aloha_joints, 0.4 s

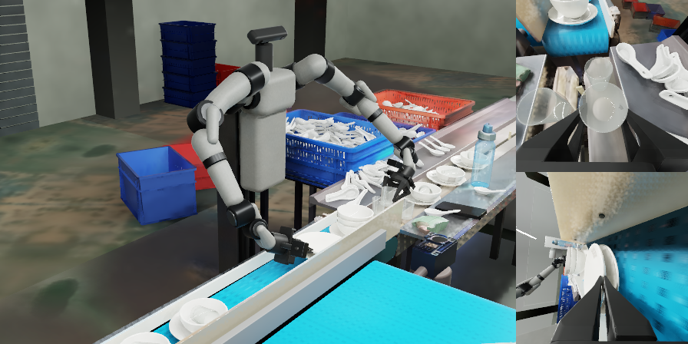R joints -37 73 -72 -79 104 19 -55, 412 -292 47, 47 80 -37, 9 -46 -88, 3. L joints -27 61 -49 -66 25 -44 -76, 393 274 21, -16 -77 -61, -98 19 1, 49. Torso joints 709. Base. Camera 1207 -1575 835, -57 75 -34, 80 61 0
[-0.464, 1.061, -0.848, -1.146, 0.440, -0.760, -1.321, 0.55, -0.638, 1.277, -1.260, -1.381, 1.809, 0.326, -0.963, 0.04, 0.709, 0.000, 0.000, 0.000]

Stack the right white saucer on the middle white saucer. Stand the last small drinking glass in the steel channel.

[-0.449, 1.026, -0.821, -1.102, 0.417, -0.778, -1.329, 0.53, -0.628, 1.264, -1.254, -1.365, 1.804, 0.322, -0.969, 0.00, 0.709, 0.000, 0.000, -0.001]
